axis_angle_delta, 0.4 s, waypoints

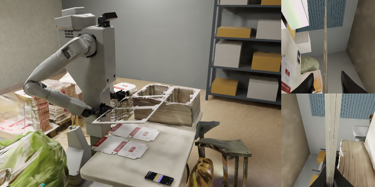R 201 -118 225, 96 16 21, 21 1 -98, 6. L 207 132 231, 87 -45 20, -21 1 98, 40. Camera 1015 -1711 997, -33 88 -34, 94 35 0

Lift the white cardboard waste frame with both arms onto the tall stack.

right position: 3.7 0.8 3.2; rotation: -0.12 0.60 0.79 7.4; gripper: 0.0
left position: -3.3 0.6 -1.6; rotation: 0.69 0.54 -0.49 0.8; gripper: 4.0
